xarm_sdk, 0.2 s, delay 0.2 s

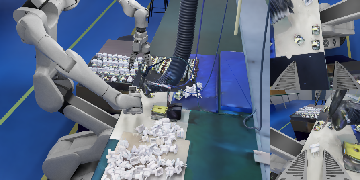R 474 -77 44, -19 78 -60, 97 24 0, 52. L 453 264 114, 0 -9 -100, -99 11 -1, 119. Camera 820 -1704 1066, -17 86 -48, 98 20 0
right.set_servo_cartesian([474.0, -76.8, 43.6, -180.0, -53.1, 104.0])
right.set_gripper_position(370)
left.set_servo_cartesian([453.2, 263.6, 113.6, -179.4, -5.0, -96.5])
left.set_gripper_position(841)

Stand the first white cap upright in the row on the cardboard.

right.set_servo_cartesian([467.0, -51.6, 20.0, -179.9, -53.4, 103.9])
right.set_gripper_position(379)
left.set_gripper_position(848)
